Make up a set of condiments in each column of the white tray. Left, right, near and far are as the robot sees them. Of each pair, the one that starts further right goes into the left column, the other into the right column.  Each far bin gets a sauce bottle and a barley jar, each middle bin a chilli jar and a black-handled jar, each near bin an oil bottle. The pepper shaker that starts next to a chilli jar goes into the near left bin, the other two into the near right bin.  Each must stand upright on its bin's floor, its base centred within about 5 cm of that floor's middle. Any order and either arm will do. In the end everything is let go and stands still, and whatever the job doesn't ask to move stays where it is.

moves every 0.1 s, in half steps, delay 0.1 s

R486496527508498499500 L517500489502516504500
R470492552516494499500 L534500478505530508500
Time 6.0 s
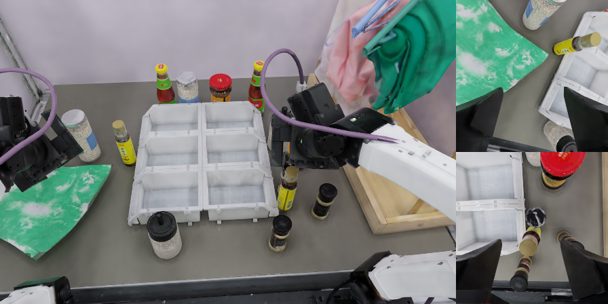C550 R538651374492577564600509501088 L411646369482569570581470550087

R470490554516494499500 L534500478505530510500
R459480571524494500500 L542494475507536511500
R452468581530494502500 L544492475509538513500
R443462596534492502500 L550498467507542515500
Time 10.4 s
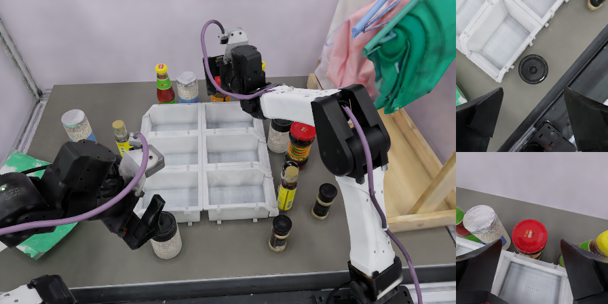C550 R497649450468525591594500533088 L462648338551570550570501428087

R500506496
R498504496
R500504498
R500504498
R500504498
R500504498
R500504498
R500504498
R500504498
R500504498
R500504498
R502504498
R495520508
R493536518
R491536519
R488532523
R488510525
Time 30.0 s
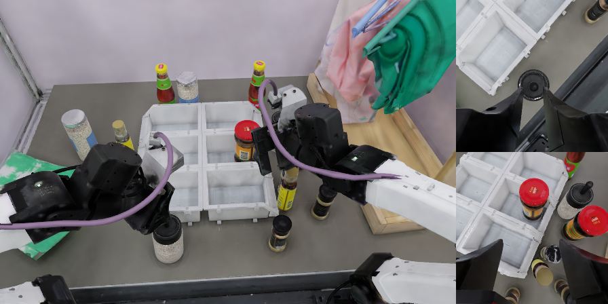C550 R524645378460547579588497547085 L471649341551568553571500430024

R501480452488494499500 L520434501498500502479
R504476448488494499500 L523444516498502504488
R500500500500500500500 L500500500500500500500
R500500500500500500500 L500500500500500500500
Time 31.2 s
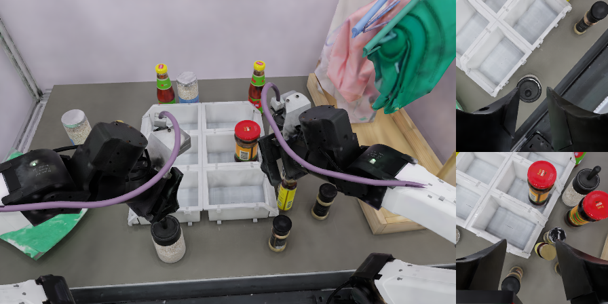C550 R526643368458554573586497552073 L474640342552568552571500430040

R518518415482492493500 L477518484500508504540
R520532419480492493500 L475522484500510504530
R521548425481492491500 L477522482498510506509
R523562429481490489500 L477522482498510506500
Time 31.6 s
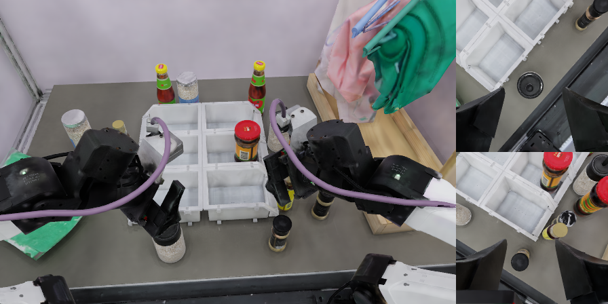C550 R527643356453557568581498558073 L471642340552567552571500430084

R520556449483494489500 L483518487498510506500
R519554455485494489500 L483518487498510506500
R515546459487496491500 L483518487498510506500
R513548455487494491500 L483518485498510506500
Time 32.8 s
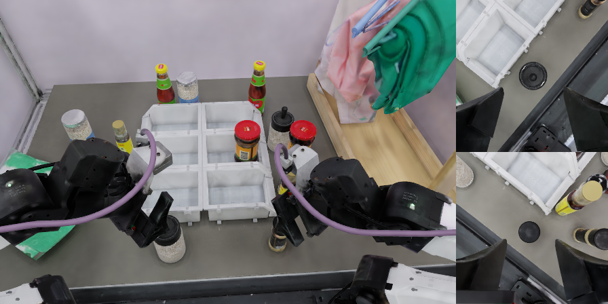C550 R531655342451566556574499567073 L466645338553568550569500428085

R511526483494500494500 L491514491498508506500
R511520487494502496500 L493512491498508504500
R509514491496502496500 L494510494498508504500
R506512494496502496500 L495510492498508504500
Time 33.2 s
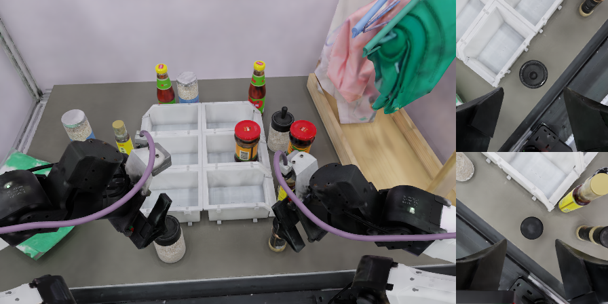C550 R532657340450568554574500568073 L466646337553569550569500427085

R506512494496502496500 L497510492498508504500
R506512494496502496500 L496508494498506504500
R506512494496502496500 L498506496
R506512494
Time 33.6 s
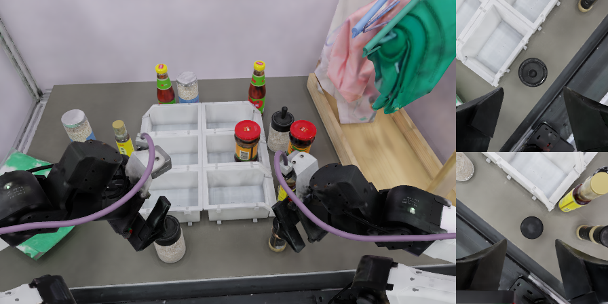C550 R532658340451568554574500568073 L465647336553570548567501425085

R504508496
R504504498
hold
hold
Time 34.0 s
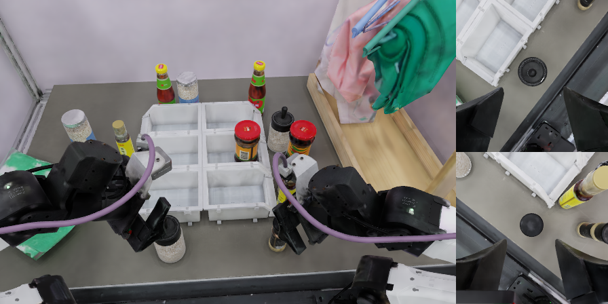C550 R533659339452569554574499567073 L465647336554570547566501425085

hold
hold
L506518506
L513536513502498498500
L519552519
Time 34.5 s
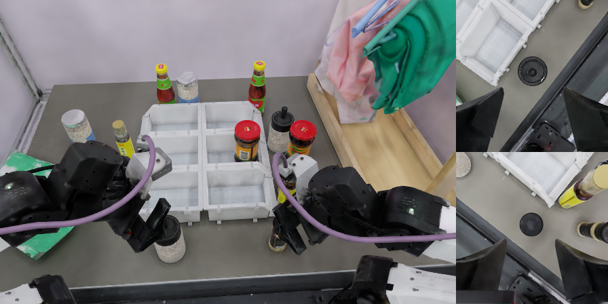C550 R533659339452569554574499567073 L465649336553571547566501425085

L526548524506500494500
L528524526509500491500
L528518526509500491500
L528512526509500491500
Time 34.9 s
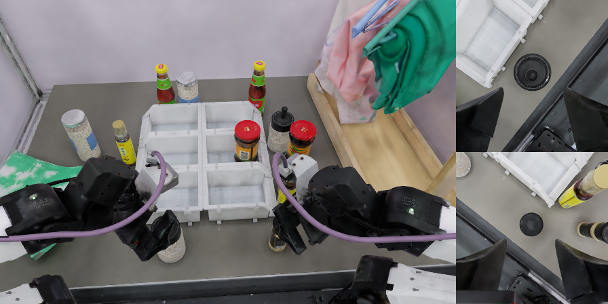C550 R533659339452569554574499567073 L465659337551573546566501425085

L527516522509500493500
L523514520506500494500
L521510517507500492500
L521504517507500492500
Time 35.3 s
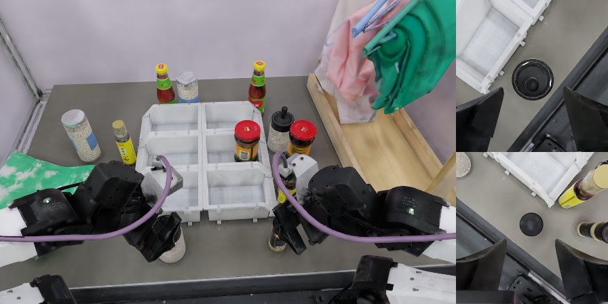C550 R533659339452569554574499567073 L467663338551572546566501425085

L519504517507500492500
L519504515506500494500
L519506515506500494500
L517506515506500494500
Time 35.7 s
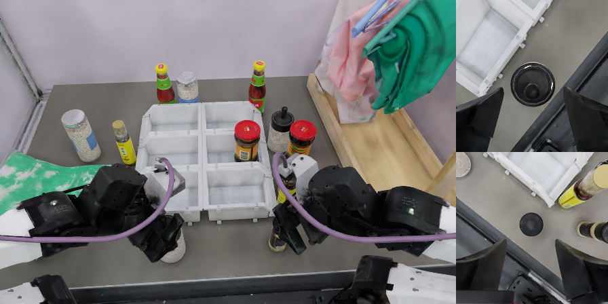C550 R533659339452569554574499567073 L468666339552572546566501425085

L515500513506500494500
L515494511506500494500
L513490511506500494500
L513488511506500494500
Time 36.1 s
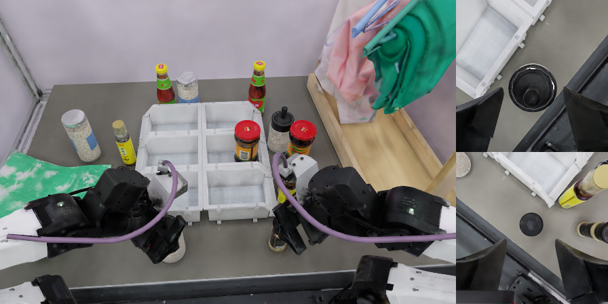C550 R533659339452569554574499567073 L468668339551572546566501425085

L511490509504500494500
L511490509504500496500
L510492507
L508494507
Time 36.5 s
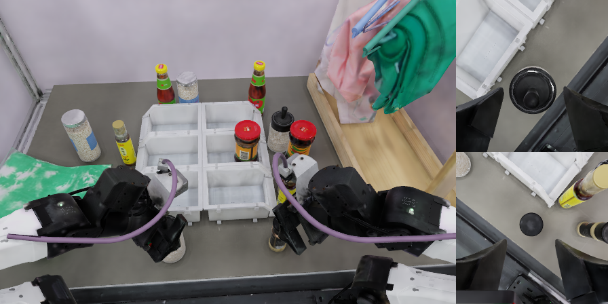C550 R533659339452569554574499567073 L469668340552571547566501425085

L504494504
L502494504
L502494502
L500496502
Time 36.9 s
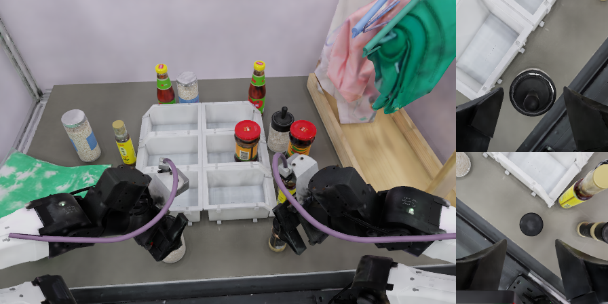C550 R533659339452570554574499567073 L470667341553571547566501425085

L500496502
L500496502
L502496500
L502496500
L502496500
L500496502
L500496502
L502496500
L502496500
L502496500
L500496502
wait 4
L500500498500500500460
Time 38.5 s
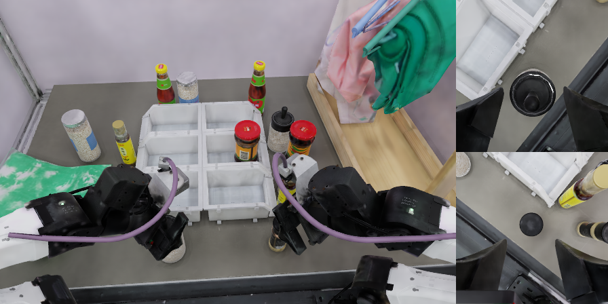C550 R533659339452570554574499567073 L470667341553570548566501425085

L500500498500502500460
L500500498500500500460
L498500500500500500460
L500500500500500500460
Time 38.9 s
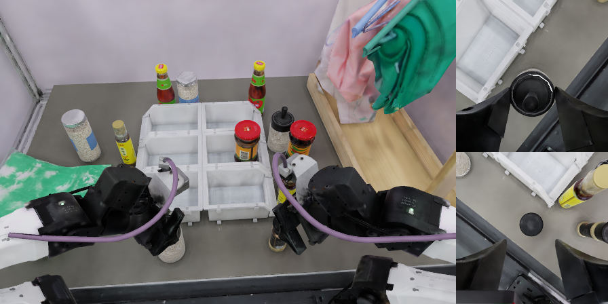C550 R533659339452570554574499567073 L470667341553570548566501425061

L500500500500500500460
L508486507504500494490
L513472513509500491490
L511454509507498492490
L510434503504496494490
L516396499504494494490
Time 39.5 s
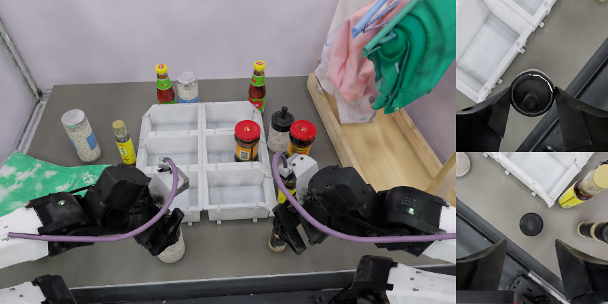C550 R533659339452570554574499567073 L470666340552571547566501425061

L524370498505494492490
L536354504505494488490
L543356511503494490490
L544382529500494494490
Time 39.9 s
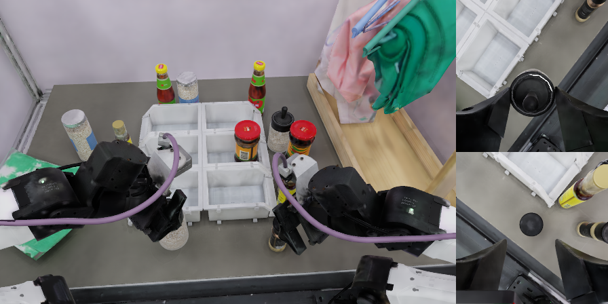C550 R533659339452570554574499567073 L474647340555568549566502424061

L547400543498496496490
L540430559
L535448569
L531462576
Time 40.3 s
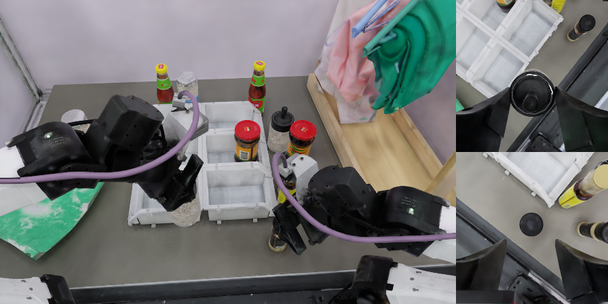C550 R533659339452570554574499567073 L481633347553569549567501426061

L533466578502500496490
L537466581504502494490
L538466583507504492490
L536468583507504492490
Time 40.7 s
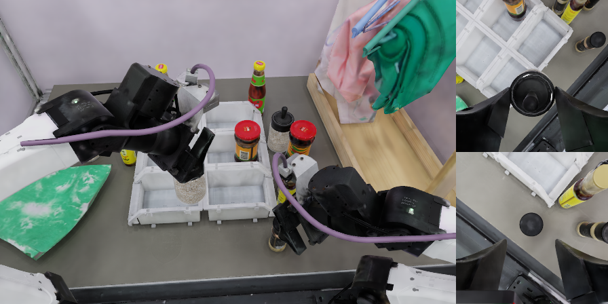C550 R533659339452570554574499567073 L484631359550572549569501428061

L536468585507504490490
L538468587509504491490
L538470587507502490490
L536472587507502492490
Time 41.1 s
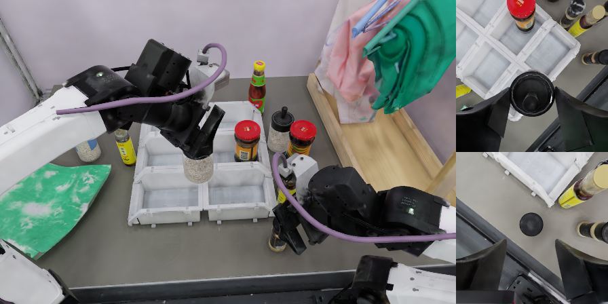C550 R533659339452570554574499567073 L488630371548572549570501429061

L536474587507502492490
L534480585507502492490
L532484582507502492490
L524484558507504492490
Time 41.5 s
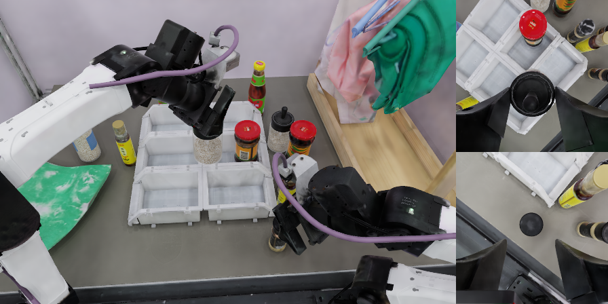C550 R533659339452570554574499567073 L492631384547573550571502430061

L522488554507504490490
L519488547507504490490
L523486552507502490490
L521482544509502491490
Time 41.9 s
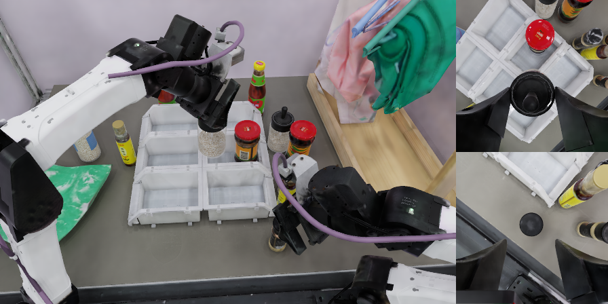C550 R533659339452570554574499567073 L494633391547573549572501430061

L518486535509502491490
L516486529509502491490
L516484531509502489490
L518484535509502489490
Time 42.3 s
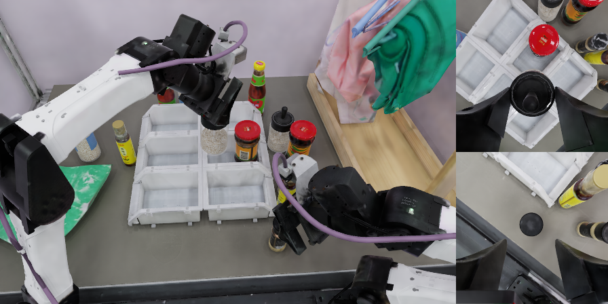C550 R533659339452570554574499567073 L495636394546574549572501430061

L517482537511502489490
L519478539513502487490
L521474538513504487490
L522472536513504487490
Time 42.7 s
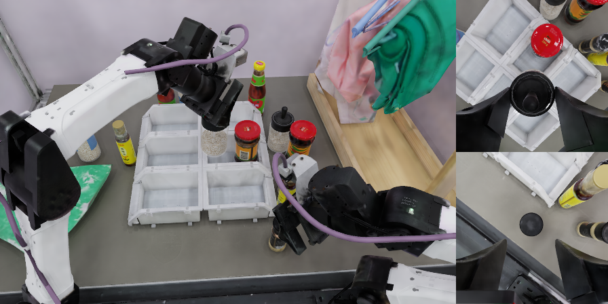C550 R533659339452570554574499567073 L495639396545576548572501431061

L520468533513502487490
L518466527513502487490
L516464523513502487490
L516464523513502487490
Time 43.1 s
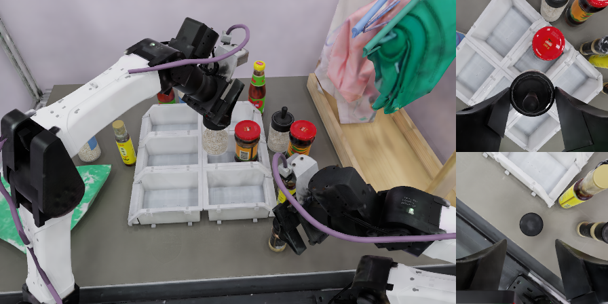C550 R533659339452570554574499567073 L496639398545576548572501431061

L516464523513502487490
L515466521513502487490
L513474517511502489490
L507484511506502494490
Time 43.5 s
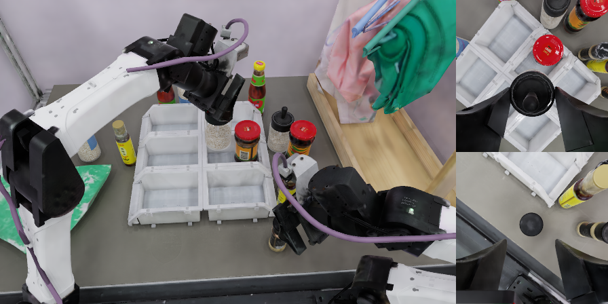C550 R533659339452570554574499567073 L497636400548572550572501431061

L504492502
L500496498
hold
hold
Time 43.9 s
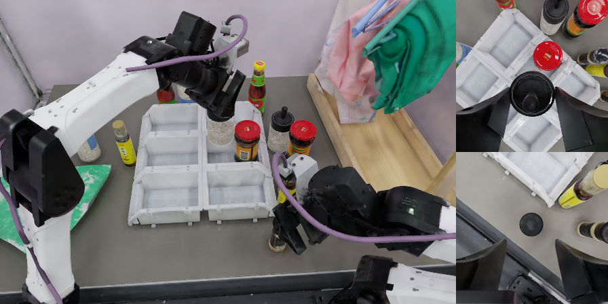C550 R533659339452569554574499567073 L498635401550570552571501430061

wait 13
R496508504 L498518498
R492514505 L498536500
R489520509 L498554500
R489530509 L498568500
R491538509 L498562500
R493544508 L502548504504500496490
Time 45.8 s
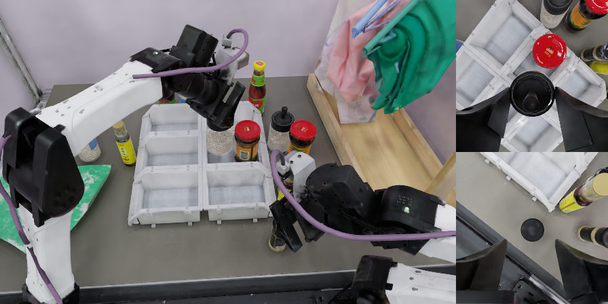C550 R531659341451568555575500567073 L498644400548573549571500430061

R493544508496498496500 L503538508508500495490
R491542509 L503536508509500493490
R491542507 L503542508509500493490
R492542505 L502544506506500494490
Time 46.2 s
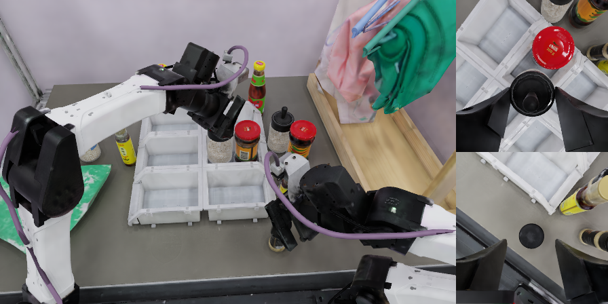C550 R529662343452569555575500566073 L498653401548573549571500430061

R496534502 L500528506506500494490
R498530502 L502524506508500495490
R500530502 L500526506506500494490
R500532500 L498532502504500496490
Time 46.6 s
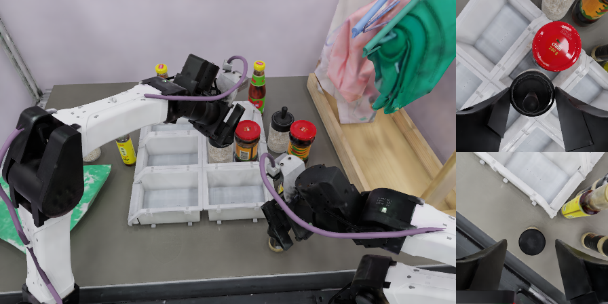C550 R528664344451568555575500566073 L498658401549572550571501430061

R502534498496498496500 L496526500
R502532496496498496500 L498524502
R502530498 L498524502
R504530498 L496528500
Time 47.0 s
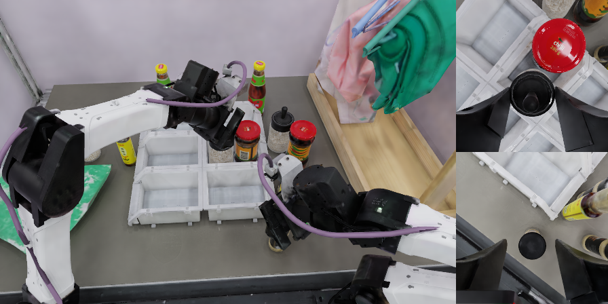C550 R527665345451568555575500567073 L498661401549571550571501430061

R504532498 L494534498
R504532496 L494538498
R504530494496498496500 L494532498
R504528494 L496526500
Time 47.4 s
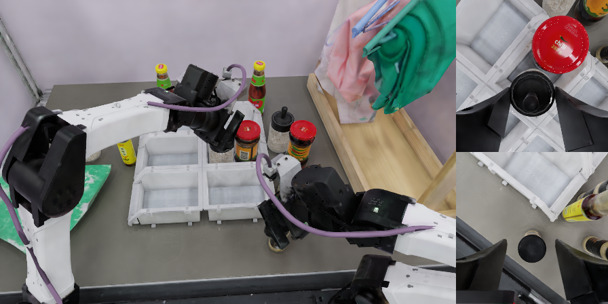C550 R527666345452568555575500566073 L498663401549571551571501430061

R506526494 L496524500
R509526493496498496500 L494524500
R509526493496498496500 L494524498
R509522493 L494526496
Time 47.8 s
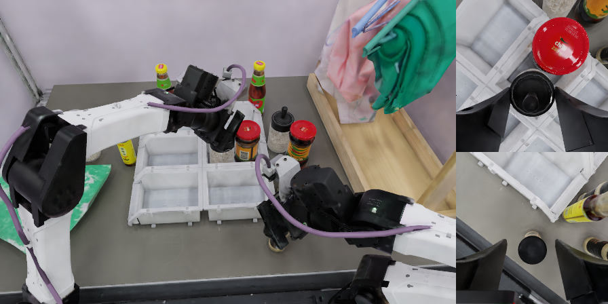C550 R527668345452569554575500567073 L499663402550570551571501430061

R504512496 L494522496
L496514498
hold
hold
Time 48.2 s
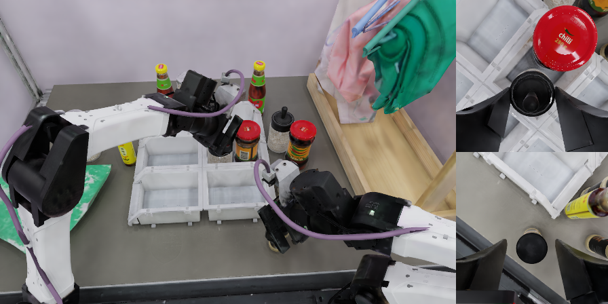C550 R528670345453570553574499567073 L498666401549571551571501430061

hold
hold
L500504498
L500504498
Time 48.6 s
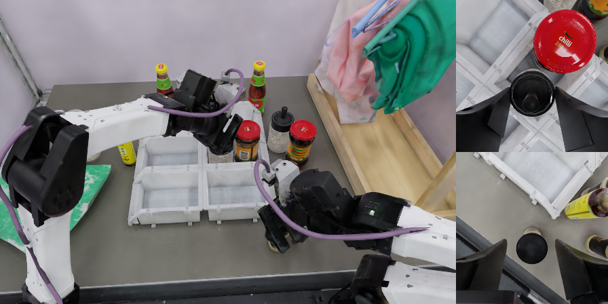C550 R527670345452570553574499567073 L498666401550570551571501430061

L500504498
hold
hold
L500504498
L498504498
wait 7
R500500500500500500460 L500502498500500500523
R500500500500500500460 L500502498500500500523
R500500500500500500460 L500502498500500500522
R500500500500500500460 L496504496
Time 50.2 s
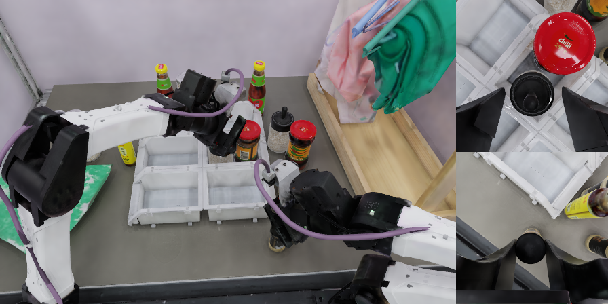C550 R527670345452570553574499567041 L498665402550569552571501430082

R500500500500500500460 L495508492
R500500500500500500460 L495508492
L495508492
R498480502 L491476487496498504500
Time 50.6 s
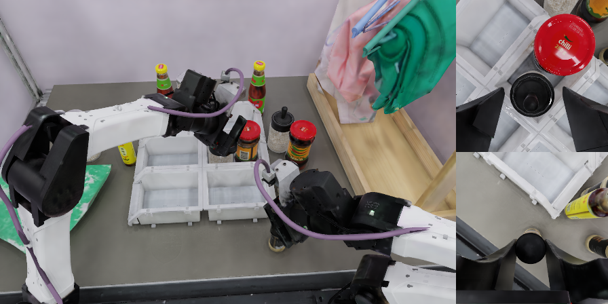C550 R527670345452570553574499567041 L498665402551569552571501430083

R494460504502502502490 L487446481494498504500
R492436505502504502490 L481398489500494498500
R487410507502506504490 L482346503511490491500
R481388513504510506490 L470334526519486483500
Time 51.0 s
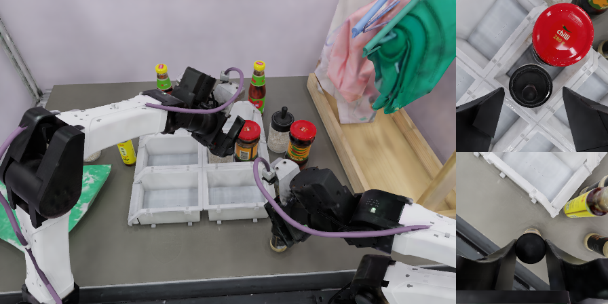C550 R528667345453571553574499567041 L497662400549571550571500430083

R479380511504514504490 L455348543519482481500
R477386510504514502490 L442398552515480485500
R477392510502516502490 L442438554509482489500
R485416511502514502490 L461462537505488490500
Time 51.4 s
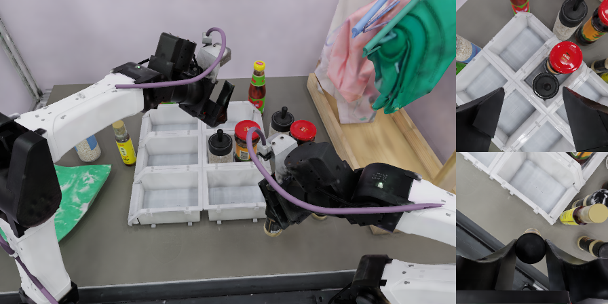C550 R523652346453570555576500565041 L490641406550561561576503435083

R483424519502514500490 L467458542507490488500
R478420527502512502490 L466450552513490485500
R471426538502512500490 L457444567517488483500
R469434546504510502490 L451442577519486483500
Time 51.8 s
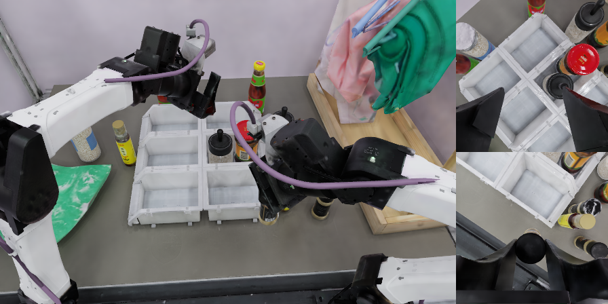C550 R519643349457571555579500562041 L483640412548559564579501439083

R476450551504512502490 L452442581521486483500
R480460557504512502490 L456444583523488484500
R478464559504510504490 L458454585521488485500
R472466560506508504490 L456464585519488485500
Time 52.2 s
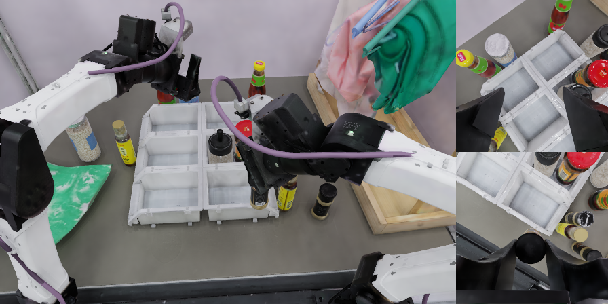C550 R515639356461573557582499557041 L474634421546551572584501446083

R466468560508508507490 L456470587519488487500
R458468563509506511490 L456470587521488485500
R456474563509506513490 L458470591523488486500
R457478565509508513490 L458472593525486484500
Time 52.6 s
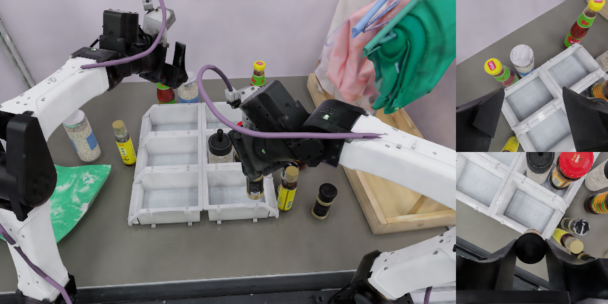C550 R512641364467575557585497553041 L465633432543544579587501451083

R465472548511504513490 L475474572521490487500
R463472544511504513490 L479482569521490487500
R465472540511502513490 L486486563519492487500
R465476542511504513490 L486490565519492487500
